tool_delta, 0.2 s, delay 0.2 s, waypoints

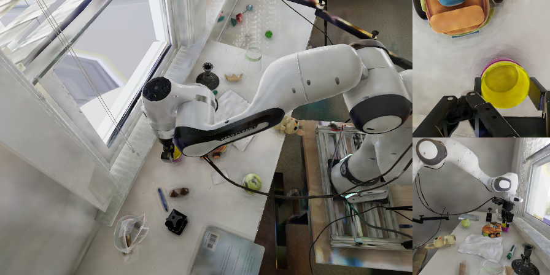R -113 867 390, 0 100 -1, -14 -1 -99, 57. Camera 915, 0 89 45, 100 0 0

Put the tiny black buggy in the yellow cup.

R502500506500500500521
